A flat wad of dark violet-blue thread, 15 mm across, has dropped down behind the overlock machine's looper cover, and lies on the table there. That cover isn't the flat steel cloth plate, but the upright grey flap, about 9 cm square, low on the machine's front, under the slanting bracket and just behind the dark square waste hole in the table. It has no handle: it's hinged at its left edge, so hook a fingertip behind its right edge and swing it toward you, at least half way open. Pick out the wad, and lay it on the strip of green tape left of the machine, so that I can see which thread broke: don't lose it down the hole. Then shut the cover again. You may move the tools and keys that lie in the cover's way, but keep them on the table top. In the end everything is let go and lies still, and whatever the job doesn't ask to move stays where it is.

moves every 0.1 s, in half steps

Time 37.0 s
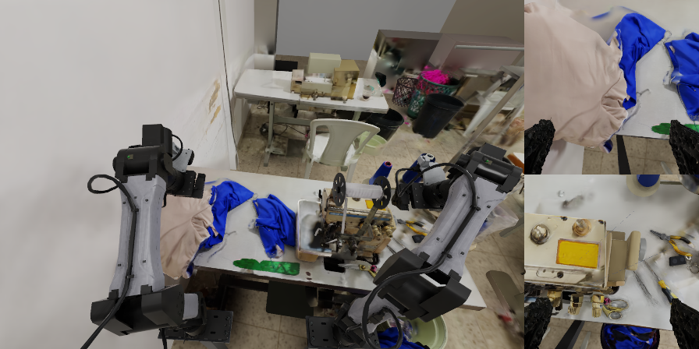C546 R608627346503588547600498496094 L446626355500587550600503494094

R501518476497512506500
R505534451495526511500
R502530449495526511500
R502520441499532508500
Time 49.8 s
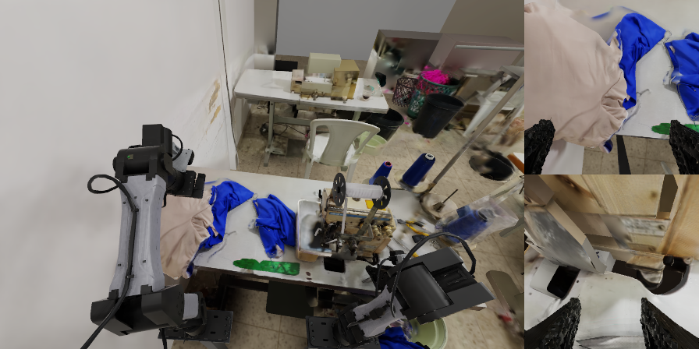C546 R598693325466557575594526523049 L446626355500587550600503494094

R458502541543464487500
R468496538539472488500
R477494533533478490500
R485492530529484493500
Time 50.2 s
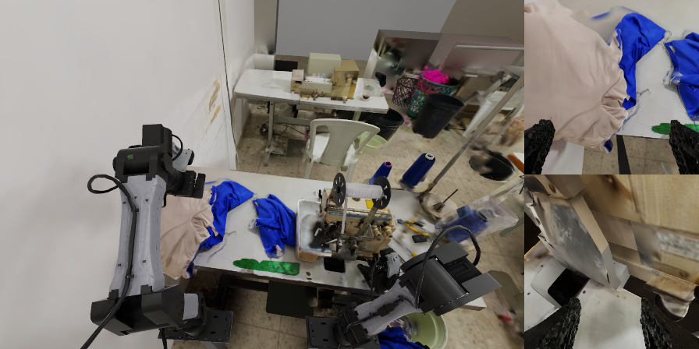C546 R593696329456549575590519540049 L446626355500587550600503494094

R489490527525486493500
R491490527524488495500
R489492525522490496500
R489492525522490498500
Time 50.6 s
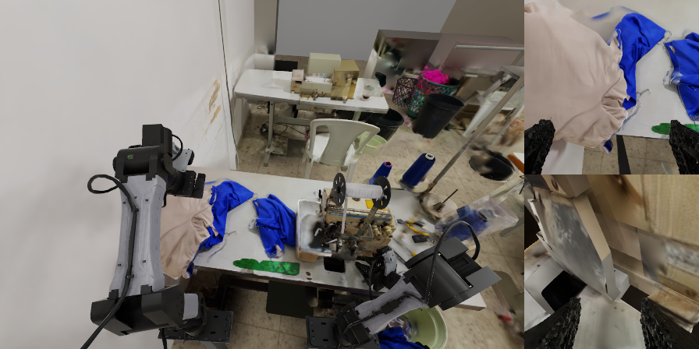C546 R592697332452546575587514547049 L446626355500587550600503494094

R488492521520492498500
R492488517518494500500
R493486513514498500500
R493484511512500503500
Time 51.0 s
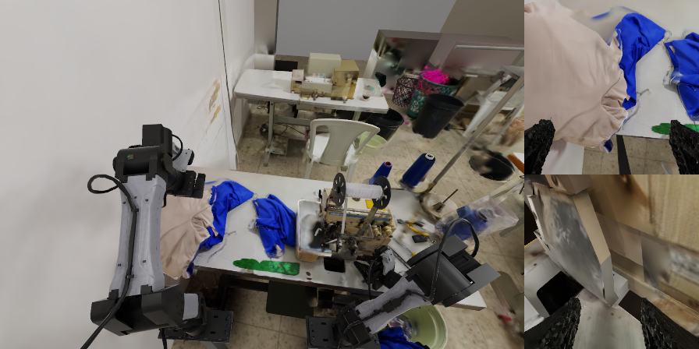C546 R592698333450544575586511550049 L446626355500587550600503494094

R491484509512500503500
R491484509512500503500
R491484509510500503500
R493488507508500503500
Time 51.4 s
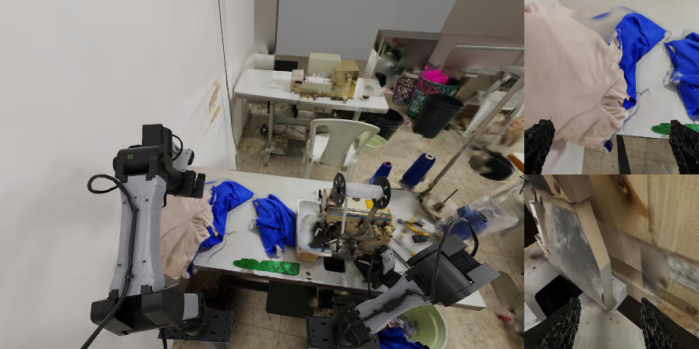C546 R592696334450542576586509551049 L446626355500587550600503494094

R492490503504500504500
R494494501
R494496499
R494498497
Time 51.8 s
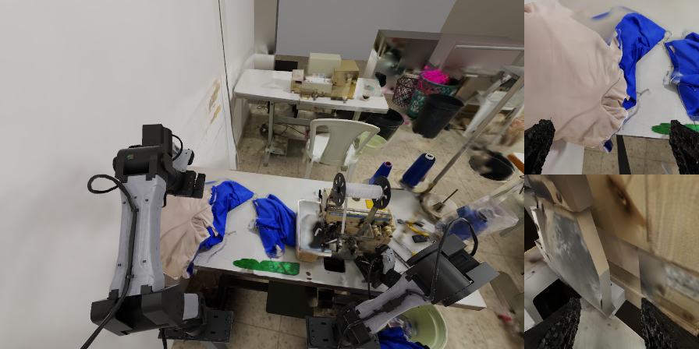C546 R592696335450540577586508551049 L446626355500587550600503494094

R494500497
R494500497
R494500497
R494500497
R496500496
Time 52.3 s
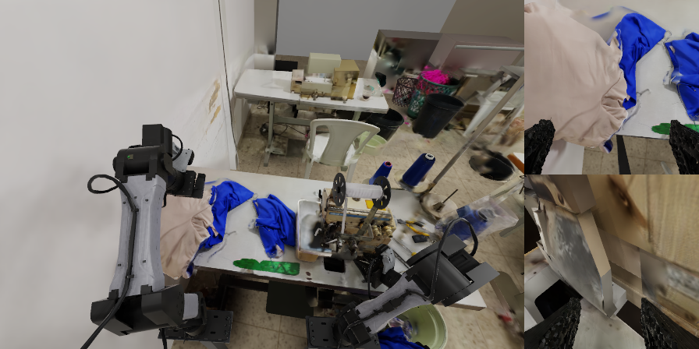C546 R591695335450540577586509551049 L446626355500587550600503494094

R496500498
hold
hold
hold
